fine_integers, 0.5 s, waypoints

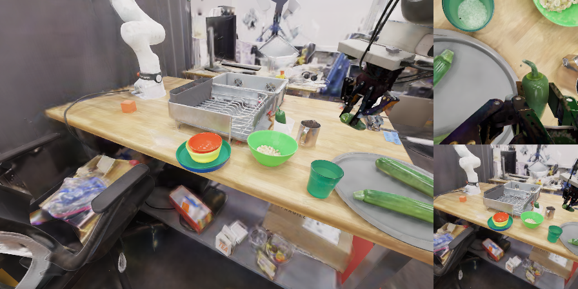R 522 -52 177, 15 9 -98, 97 -19 13, 31. Camera 263 485 390, 75 -38 -54, -45 -89 1
52174,-5151,17703,23907,19797,2786,3100

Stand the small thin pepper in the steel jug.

61943,-6504,26292,25606,21212,9472,3047
